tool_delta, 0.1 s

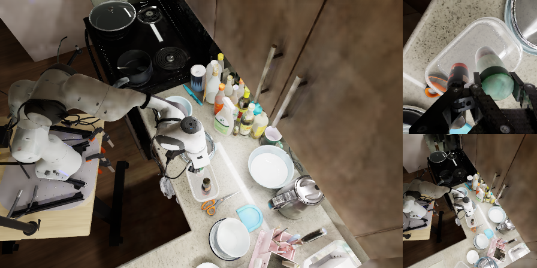R 10 1093 414, 9 100 -5, 43 1 90, 42. Camera 1185, 1 88 47, 100 -2 0

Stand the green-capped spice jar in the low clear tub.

R502502521499499500460
